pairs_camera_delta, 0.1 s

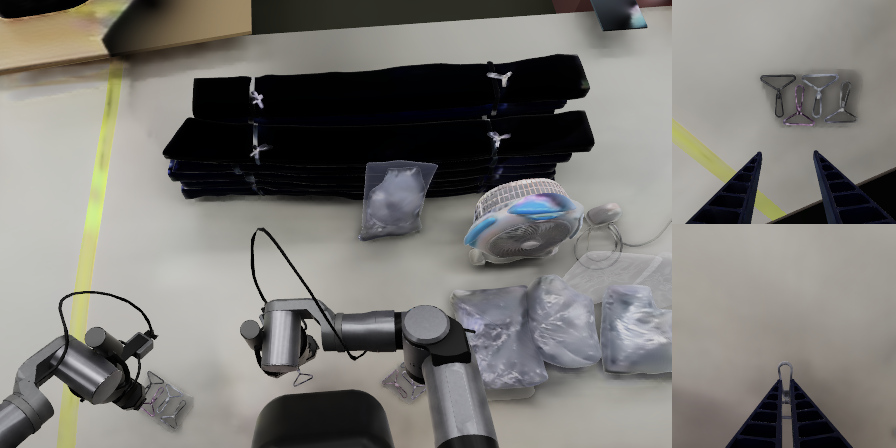R -92 320 1227, -3 38 92, 88 -43 20, 9. L -440 365 1158, -1 41 91, 86 47 -21, 50. Camera 1299, -1 -44 -90

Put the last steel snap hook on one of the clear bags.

R: position x=+12 y=-1 z=+0 rotation rx=+0.1 ry=-0.2 rz=-0.4 grip=-9 | L: position x=+0 y=-1 z=-1 rotation rx=+0.1 ry=-0.1 rz=+0.1 grip=+1
